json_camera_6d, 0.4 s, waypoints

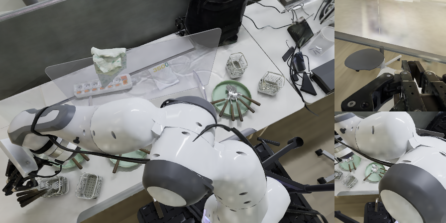R -517 255 691, -65 76 4, -73 -63 26, 15. Camera 1039, 0 -38 -92
{"arm": {"position": [-0.517, 0.255, 0.691], "rotation": [-0.227, -0.138, -0.964, -0.728, -0.633, 0.262], "gripper": 0.015}}

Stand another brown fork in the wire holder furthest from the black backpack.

{"arm": {"position": [-0.512, 0.262, 0.714], "rotation": [-0.228, -0.139, -0.964, -0.730, -0.631, 0.263], "gripper": 0.000}}
